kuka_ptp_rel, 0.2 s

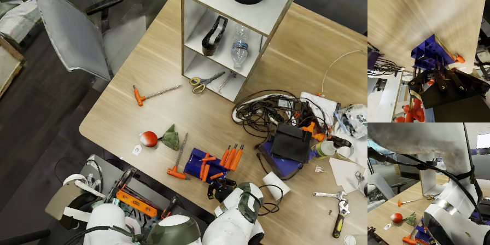R joints -64 31 19 -136 53 139 -152, 389 -197 96, 36 58 -73, -84 55 3, 10. Camera 251 -115 1345, 22 13 -97, 54 -84 1

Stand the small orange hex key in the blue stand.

PTP_REL {A1 0.64, A2 -0.24, A3 -0.52, A4 0.53, A5 -1.75, A6 -1.02, A7 2.74}
GRIP(0.5)
